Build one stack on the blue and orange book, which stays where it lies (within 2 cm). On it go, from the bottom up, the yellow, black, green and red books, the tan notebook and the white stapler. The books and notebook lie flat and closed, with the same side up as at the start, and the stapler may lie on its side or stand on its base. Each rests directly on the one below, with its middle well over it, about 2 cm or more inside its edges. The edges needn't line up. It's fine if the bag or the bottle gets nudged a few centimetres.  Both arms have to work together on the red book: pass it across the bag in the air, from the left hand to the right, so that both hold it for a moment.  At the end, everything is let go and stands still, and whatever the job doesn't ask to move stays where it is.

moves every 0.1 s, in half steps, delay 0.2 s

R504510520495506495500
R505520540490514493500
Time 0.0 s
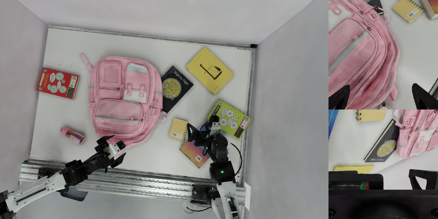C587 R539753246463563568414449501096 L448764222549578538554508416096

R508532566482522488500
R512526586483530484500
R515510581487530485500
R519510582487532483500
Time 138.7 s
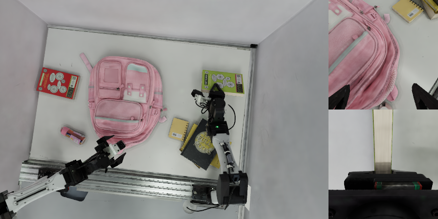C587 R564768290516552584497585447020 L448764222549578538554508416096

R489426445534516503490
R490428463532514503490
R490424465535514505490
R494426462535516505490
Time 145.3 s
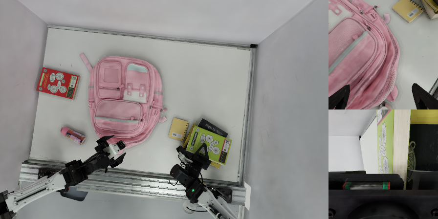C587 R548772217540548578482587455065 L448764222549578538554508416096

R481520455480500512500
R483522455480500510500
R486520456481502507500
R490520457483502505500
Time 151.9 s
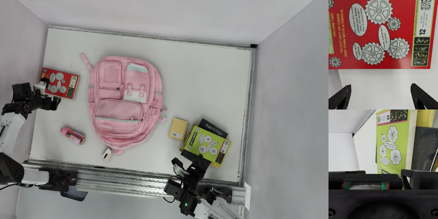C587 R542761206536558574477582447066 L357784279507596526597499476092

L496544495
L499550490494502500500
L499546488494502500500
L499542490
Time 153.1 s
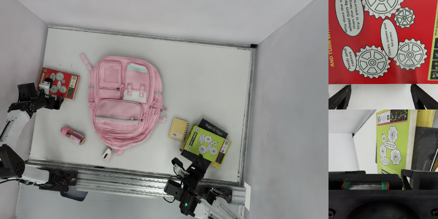C587 R542761206536558574477582447066 L357793280507596527597500476092

L500520485494502500500
L500520485494502500500
L500520485494502500500
L500518485494502500500
L501512487
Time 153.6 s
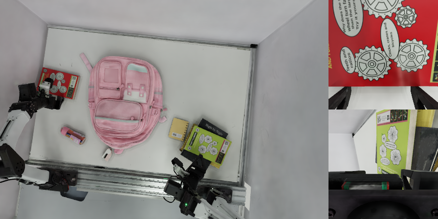C587 R542761206536558574477582447066 L357794280507596527597500476092

L500504494
L499502496
L499502496
L499502496
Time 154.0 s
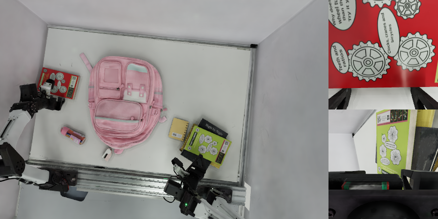C587 R542761206536558574477582447066 L357795279507596526597500475091

L499502496
L499502496
L499502496
L499502496
L501502496
L501502496
L499502496
L501502504
L503502512
L505500517
L505496526
L505494534
L506492538
L509490539
L511488538
L510486543
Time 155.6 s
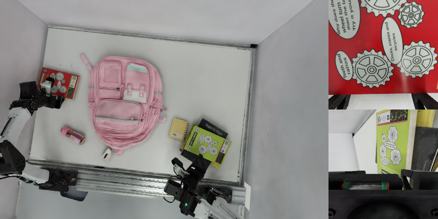C587 R542761206536558574477582447066 L357795281507597524597500475091

L509484547
L513484553508498500500
L516484558510498499500
L520484565514498498500
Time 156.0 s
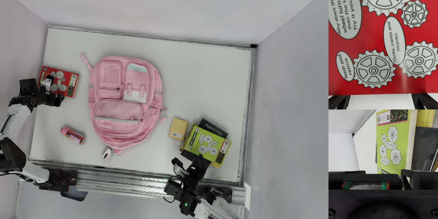C587 R542761206536558574477582447066 L356795284507597522597499475091

L524482572516498498500
L529482579517498495500
L531482587521498494500
L535482596523498493500
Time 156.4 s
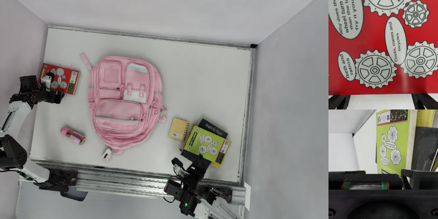C587 R542761206536558574477582447066 L357795288506597524597500475091

L539480601525500493500
L541480609527500492500
L543480615527500492500
L546480618529500492500
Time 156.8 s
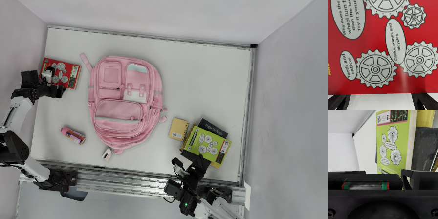C587 R542761206536558574477582447066 L359795298508595529597500476091

L546480620529500492500
L548480619529500492500
L548478619529498492500
L550478619529498492500
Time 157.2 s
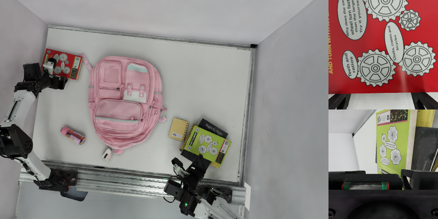C587 R542761206536558574477582447066 L362795311510592537597500476091

L550480617529500492500
L549480615529500492500
L548480613529500492500
L549480607527500492500
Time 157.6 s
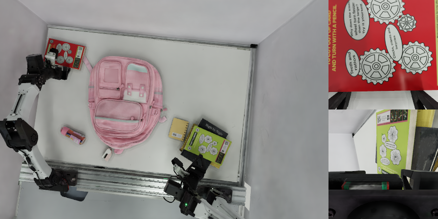C587 R542761206536558574477582447066 L365795325512588546597500476091

L547480595525500493500
L545482577521498494500
L540482561517498495500
L538482554515498496500
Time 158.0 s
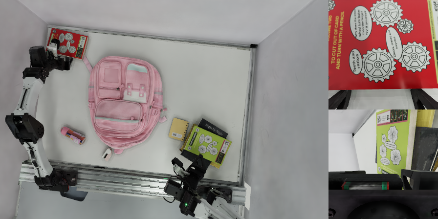C587 R542761206536558574477582447066 L368795337514583554597500475091

L533484543512500497500
L533486534510496497500
L531490529508494498500
L530490525508494498500
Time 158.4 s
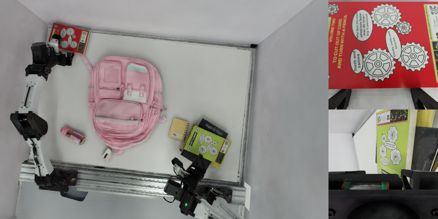C587 R542761206536558574477582447066 L369795342514580558597500476091

L533494522508490498500
L536498519506484498500
L536498519506484498500
L538500518506484498500
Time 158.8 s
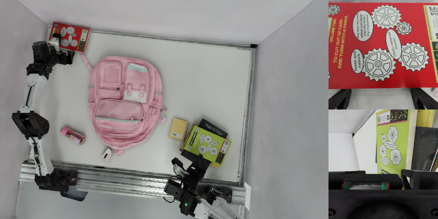C587 R542761206536558574477582447066 L370795344513580559598500479091

L538504518506484498500
L534504517506486498500
L532504516506488498500
L527504515504492499500
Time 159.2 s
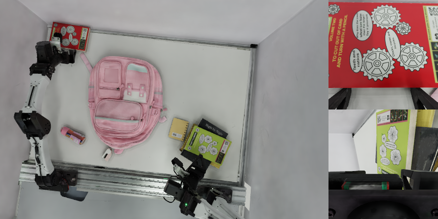C587 R542761206536558574477582447066 L372795345509579560599500485091

L525504514504494499500
L524504512
L523504508
L523504508
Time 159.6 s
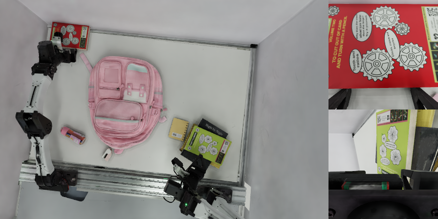C587 R542761206536558574477582447066 L373795345508579561599500487091

L523504508
L521504507
L518504505
L518504505
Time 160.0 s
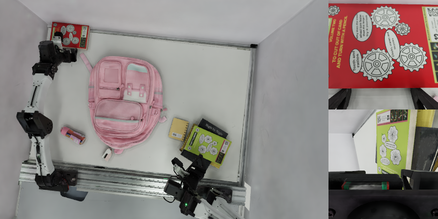C587 R542761206536558574477582447066 L373795346506579561599500490091

L519504507
L519504507
L519504507
L517504508
L517504508
L519504507
L519504507
L517498510508508500500
L516490512510510499500
L516484514515514500500
L515478517516518500500
L514472519519520501500
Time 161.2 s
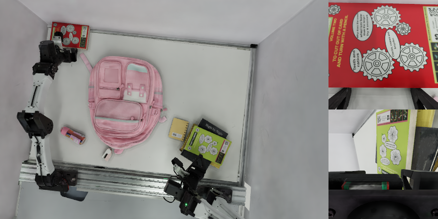C587 R542761206536558574477582447066 L373795346506579561600500490091

L512466521521522500500
L513460523523524500500
L511454526525526501500
L511442526526530511500
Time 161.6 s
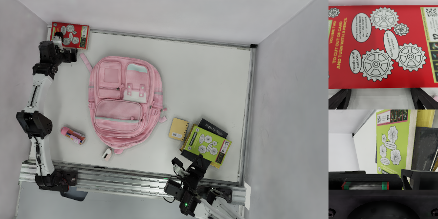C587 R542761206536558574477582447066 L373795346506578562599501488091

L511432524529536521500
L510422526535534528500
L511414530543530534500
L512412534548522536500
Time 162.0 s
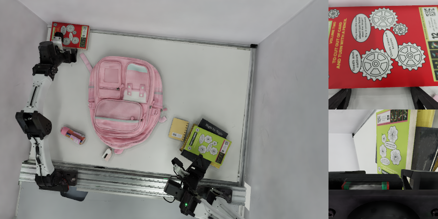C587 R542761206536558574477582447066 L373795346507578563599503486091

L511408538553514539500
L512410542553510541500
L509410545553506541500
L507412548553502541500
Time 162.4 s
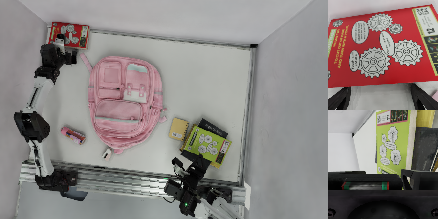C587 R542761206536558574477582447066 L373793345499572570597517483091

L506414550553502541500
L504418553548504545500
L503422553544506546500
L500432552536506546500
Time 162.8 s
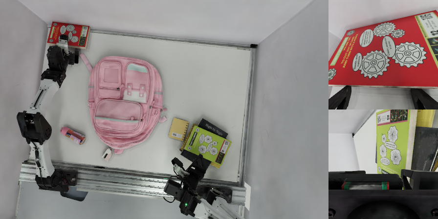C587 R542761206536558574477582447066 L373791347483563576593535491091

L496440553531504543500
L494450543519504538500
L492460531509504533500
L494468523505508524500
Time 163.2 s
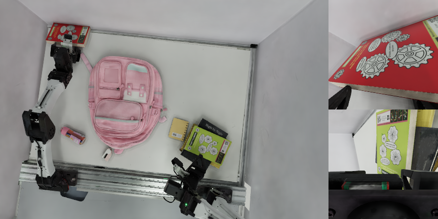C587 R542761206536558574477582447066 L372789349469553579585553498091

L494474514499510517500
L493478506496508514500
L492484500493506512500
L489488497489504513500
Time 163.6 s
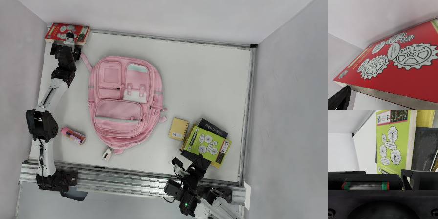C587 R542761206536558574477582447066 L371788351462549579578562499091

L488490495489504513500
L490490494491504511500
L490490494492504508500
L491492496492504508500
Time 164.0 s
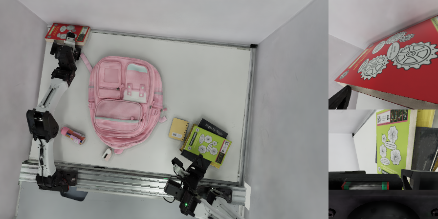C587 R542761206536558574477582447066 L371787351461549578576564498091

L489492497491504507500
L489492497491504507500
L489492497493504506500
L491492496495502504500
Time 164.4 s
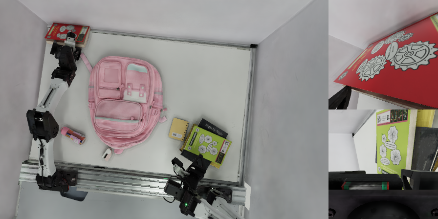C587 R542761206536558574477582447066 L371787351461549578576565497091

L491492496
L491494496
L493494496
L497494497
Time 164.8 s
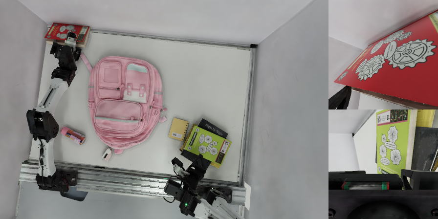C587 R542761206536558574477582447066 L371787351461549578574567495091

L499494496
L499494496
L497494497
L498494499
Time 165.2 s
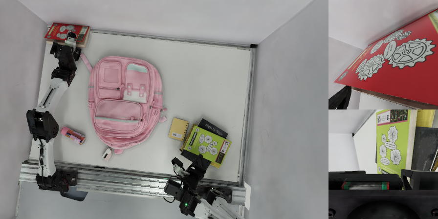C587 R542761206536558574477582447066 L371787350460550577574567494091

L498494501
L499494502
L499494502
L499494502
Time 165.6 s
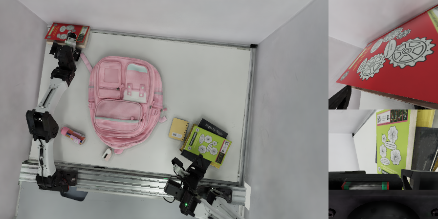C587 R542761206536558574477582447066 L371787350460551576574567493091

L499494502
L499496502
L499496502
L499494502
L501496502
L504494505499510511500
L507492509494518523500
L510490514493528533500
L513490517490534538500
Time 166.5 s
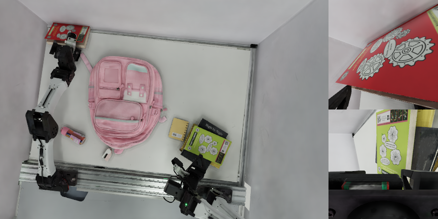C587 R542761206536558574477582447066 L371787350461551577572569491091

L516492520492538540500
L519494522492540538500
L519496524496542537490
L524498525496546537490
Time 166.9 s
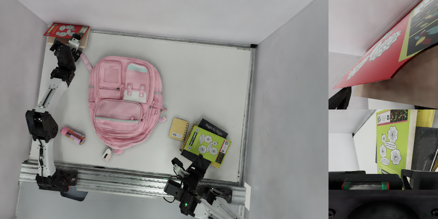C587 R542761206536558574477582447066 L373786352466549580558578477091

R491498507498502509500 L530506525495554541484
R482498511497506519500 L538514523494558543490
R470494519493508533500 L539524520494560545483
R456492527493512548500 L540530516494558543489
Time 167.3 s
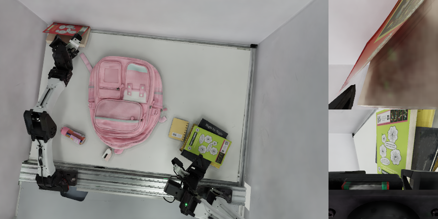C587 R542761206536558573477582447066 L373783355473546585547583470076

R441486533492512558500 L538520523502556537483
R433484535491512565500 L536506531511554530489
R429486535491510565500 L531504535516554527482
R427484535492510567500 L527502536521554523488
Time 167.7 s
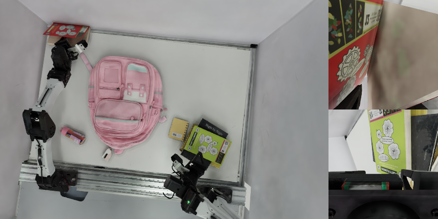C587 R539761209531566569460575447066 L376787355487550586521586453056

R425484536492508567500 L524500535522546519477
R423482536492510569500 L520492534524538512484
R422480539492510569500 L517486531523524508462
R420480539493512571500 L516484529519516503470
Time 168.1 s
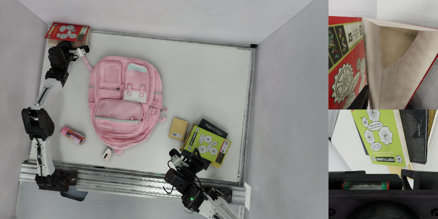C587 R532760214517576563438557447066 L378791357504549587499587451030

R418478540493512571500 L515496517512510499477
R418478542493512573500 L514508506506506498481
R416474542493512573500 L515498500505506496481
R415470545494514574500 L513490494505506496481
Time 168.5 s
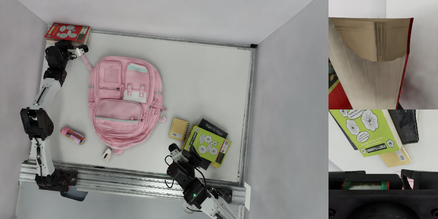C587 R526759218501581558422537450066 L378787359507544590495590457019

R413466545496514574500 L512474482505506496490
R414462547496514574500 L511456472503506497490
R415460547498512573500 L510432462
R418458548497512571500 L507414459
